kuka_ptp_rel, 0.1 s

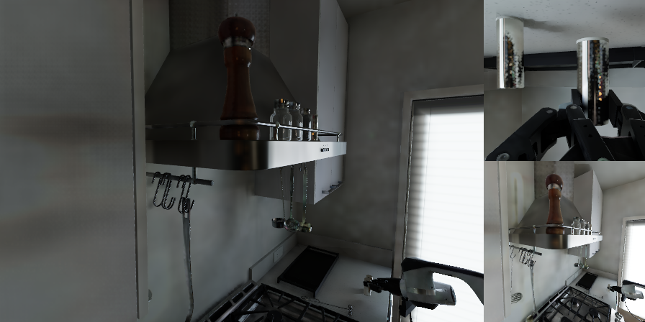R joints 86 -91 -107 -106 14 187 -107, 680 -376 94, 93 11 -34, -11 99 3, 31. Camera 11 718 796, 87 -48 -8, -48 -88 0

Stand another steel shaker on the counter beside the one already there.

PTP_REL {A1 0.05, A2 -0.16, A3 -0.07, A4 0.16, A5 -0.05, A6 -0.14, A7 -0.11}
GRIP(0.0)
